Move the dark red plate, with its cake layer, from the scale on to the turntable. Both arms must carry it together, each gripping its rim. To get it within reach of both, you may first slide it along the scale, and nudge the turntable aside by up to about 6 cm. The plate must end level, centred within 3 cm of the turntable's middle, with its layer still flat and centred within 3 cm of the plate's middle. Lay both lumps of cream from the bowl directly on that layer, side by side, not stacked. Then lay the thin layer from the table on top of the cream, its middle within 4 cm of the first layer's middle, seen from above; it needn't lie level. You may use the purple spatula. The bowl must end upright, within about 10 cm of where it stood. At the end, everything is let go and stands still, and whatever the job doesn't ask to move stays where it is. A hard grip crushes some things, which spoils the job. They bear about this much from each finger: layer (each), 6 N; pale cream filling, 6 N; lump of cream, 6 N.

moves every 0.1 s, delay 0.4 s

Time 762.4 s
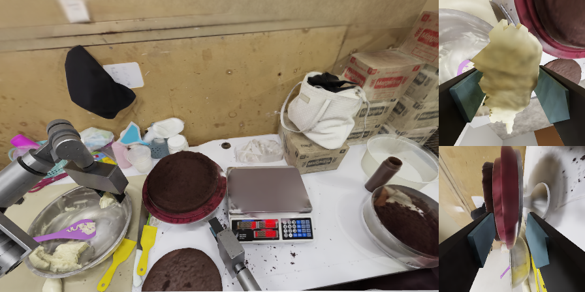C544 R491675334450509586505600493036e575627267 L412648344505600502597496475053e374602296 E500545

hold
L504501502e502501500
L514504507501500499500e509500504
L527506513501500497500e517499509
L538508518500500497500e527496514
L548508523500501497500e535492517
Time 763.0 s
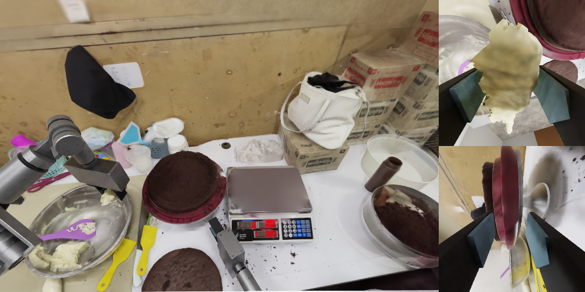C544 R491675334450509586505600493036e575627267 L413647345505600502597495474053e377600298 E500545

L555507525501501497500e541489518
L558505525502501497500e544486517
L559503524503501498500e546482515
L557501523504502500500e548479513
L553498521505502501500e547478510
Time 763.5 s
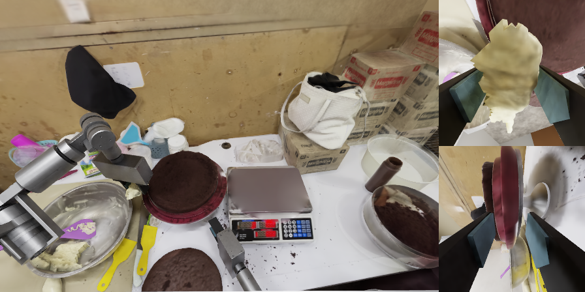C544 R491675334450509586505600493036e575627267 L434651355511599503596491474053e391597304 E500545

L547496518506502502500e543478506
L540494516506502502500e538479503
L532493513505502502500e532482501
L523494509504502501500e523486500
L513496505503501501500e512493500
